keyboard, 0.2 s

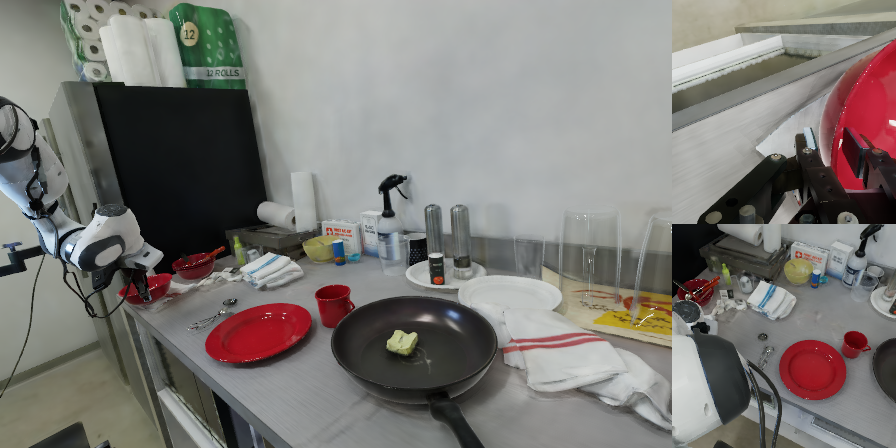R -668 372 985, -22 88 42, -46 -48 75, 25. Camera 426, -3 22 97, 99 14 0

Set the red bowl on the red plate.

> x25
